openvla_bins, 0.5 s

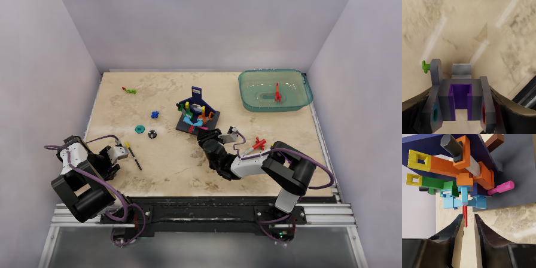R 5 -11 968, -12 -73 67, 49 55 68, 17. L -387 157 957, 33 27 90, 52 75 -41, 60. Camera 954, 0 -48 -87

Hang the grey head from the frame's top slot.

141 127 110 125 129 124 49 136 109 108 122 121 125 55
